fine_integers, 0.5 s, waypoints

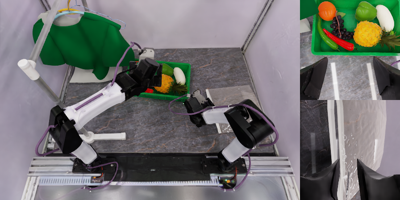R 274 -304 34, 62 -60 -50, 6 -61 79, 31. L 347 46 245, 83 -11 -54, -12 -99 2, 84. Camera -178 10 942, 50 3 -87, 1 -100 -3
27392,-30419,3406,21429,4291,7196,3077,34665,4584,24472,26909,-1454,14581,8420

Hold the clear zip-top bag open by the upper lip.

28164,-30470,2984,21704,4495,7548,0,34603,4650,24396,26965,-1483,14544,8420
